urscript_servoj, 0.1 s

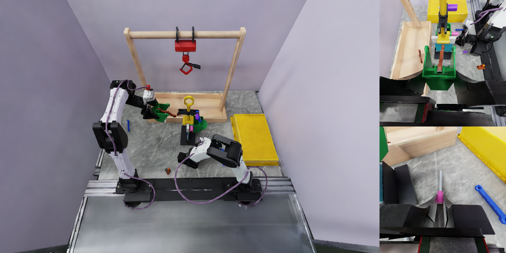R joints 67 119 56 -42 71 105, 246 -100 20, 85 -43 -31, -46 -89 0, 16. L joints -1 110 109 -93 65 95, 350 170 265, -2 -90 -44, -100 3 -2, 70. Camera -184 0 968, 53 -1 -85, -1 -100 0
servoj([1.1673, 2.0748, 0.9833, -0.7375, 1.2477, 1.8340]) # right
rq_move(207) # right
servoj([-0.0158, 1.9191, 1.9068, -1.6297, 1.1294, 1.6592]) # left
rq_move(50) # left

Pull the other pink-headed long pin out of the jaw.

rq_move(154) # right
servoj([-0.0225, 1.8937, 1.8851, -1.6136, 1.1357, 1.6464]) # left
rq_move(172) # left
